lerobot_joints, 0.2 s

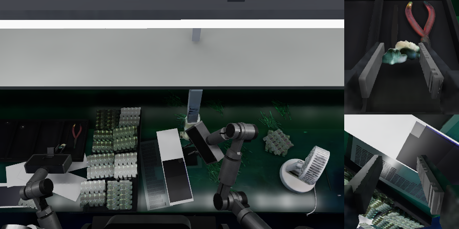R joints 136 -112 -78 -91 0 128 59, 389 -108 144, 10 42 -90, -78 -54 -33, 30. L joints -79 -101 73 -135 -10 72 21, 432 477 69, 79 1 -62, 0 -100 -1, 31. Camera 32 -43 1169, 46 0 -89, 0 -100 0
{"right_j1.pos": 136.1, "right_j2.pos": -112.0, "right_j3.pos": -78.1, "right_j4.pos": -91.4, "right_j5.pos": 0.3, "right_j6.pos": 128.1, "right_j7.pos": 58.6, "right_grip.pos": 33, "left_j1.pos": -78.5, "left_j2.pos": -101.4, "left_j3.pos": 73.3, "left_j4.pos": -135.2, "left_j5.pos": -10.2, "left_j6.pos": 71.5, "left_j7.pos": 21.1, "left_grip.pos": 33}

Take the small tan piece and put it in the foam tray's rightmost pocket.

{"right_j1.pos": 136.9, "right_j2.pos": -112.2, "right_j3.pos": -74.8, "right_j4.pos": -90.4, "right_j5.pos": -7.0, "right_j6.pos": 127.7, "right_j7.pos": 70.0, "right_grip.pos": 33, "left_j1.pos": -78.5, "left_j2.pos": -101.4, "left_j3.pos": 73.3, "left_j4.pos": -135.2, "left_j5.pos": -10.2, "left_j6.pos": 71.5, "left_j7.pos": 21.1, "left_grip.pos": 0}
